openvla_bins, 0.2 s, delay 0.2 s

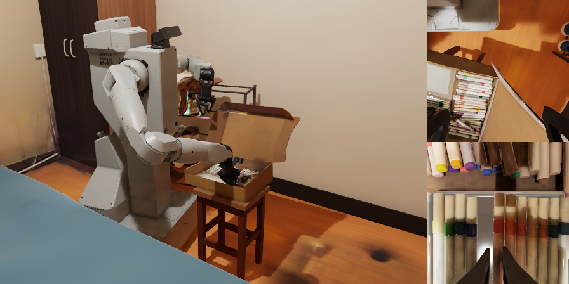R 98 211 1905, 25 75 61, 80 19 -56, 12. L -42 -165 2132, -4 95 31, 34 -28 90, 89. Camera 877, 0 -94 -34

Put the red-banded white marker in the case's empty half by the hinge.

127 129 128 128 128 128 35 128 128 128 128 128 128 252
